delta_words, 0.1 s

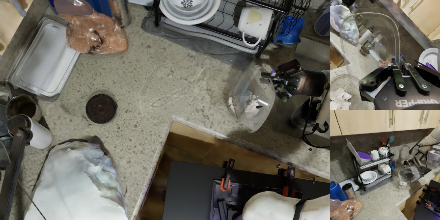R 293 965 356, -99 -6 9, 11 -73 68, 13. Camera 1211, 0 97 26, 100 0 0

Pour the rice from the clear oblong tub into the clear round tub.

R left 37 up 18 away 11 tipnear 3 tipright 11 close 13
